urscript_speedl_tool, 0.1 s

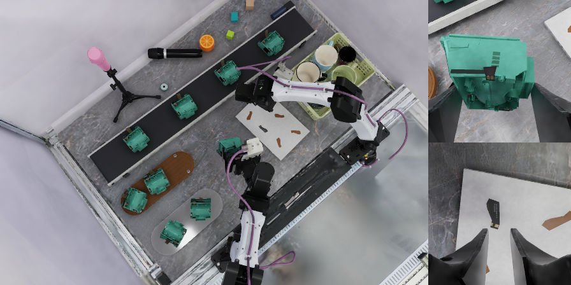R 192 1348 421, 27 88 39, 82 0 -57, 22. L 68 1264 216, -38 39 84, 92 22 31, 64. Camera 1402, 0 98 19, 100 0 0

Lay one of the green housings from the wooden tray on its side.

speedl(in_tool([0.000, 0.000, 0.000, 0.00, 0.00, 0.00]), a=5) # right
rq_move(189) # right
speedl(in_tool([-0.091, 0.038, 0.056, 0.19, 0.28, -0.31]), a=5) # left
rq_move(119) # left
